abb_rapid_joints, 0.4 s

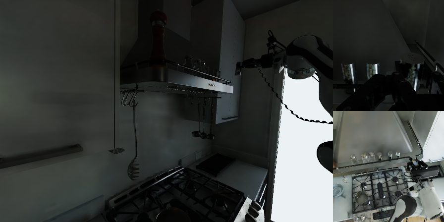R joints -66 -12 28 -60 70 117 137, 527 -81 912, 95 31 -3, 31 -95 0, 32. Camera -15 687 691, 89 -46 -8, -45 -89 3
MoveAbsJ [-65.7,-12.2,27.8,-60.4,69.9,117.1,136.8], vmax, fine, tool0;
g_MoveTo 31.9;

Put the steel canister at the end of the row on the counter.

MoveAbsJ [-65.7,-13.7,25.0,-61.9,72.3,115.1,135.9], vmax, fine, tool0;
g_MoveTo 0.1;
